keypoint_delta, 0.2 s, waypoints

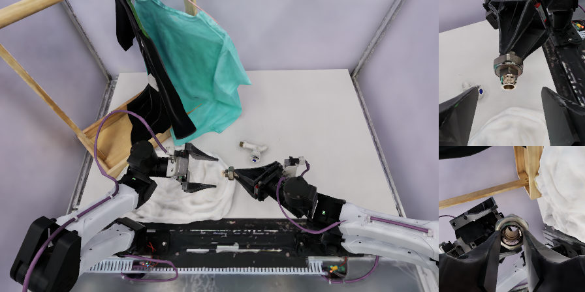R 41 665 278, -65 25 72, 6 96 -28, 27. L -41 652 280, 100 1 -7, -7 24 -97, 72. Camera 856, -3 87 49, 100 3 0

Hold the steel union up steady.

R499494499500514494495463509 L500500500500500500500500500
